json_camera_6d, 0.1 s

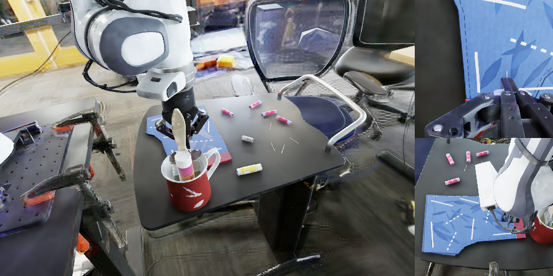R -55 15 594, 7 79 61, 95 -25 21, 1. Camera 414, -9 -78 -61
{"arm": {"position": [-0.055, 0.015, 0.594], "rotation": [-0.319, -0.563, 0.762, 0.945, -0.250, 0.210], "gripper": 0.001}}

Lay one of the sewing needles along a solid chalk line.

{"arm": {"position": [-0.088, 0.021, 0.593], "rotation": [-0.383, -0.544, 0.746, 0.920, -0.295, 0.257], "gripper": 0.000}}
